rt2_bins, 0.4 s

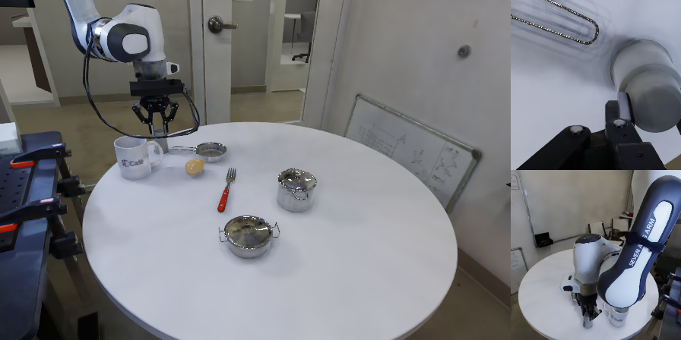R 436 306 68, 1 -2 -100, -99 12 -1, 31. Camera 321 -595 464, 39 76 -52, 90 -42 5

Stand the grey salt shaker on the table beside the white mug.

0 128 128 128 128 128 128 255
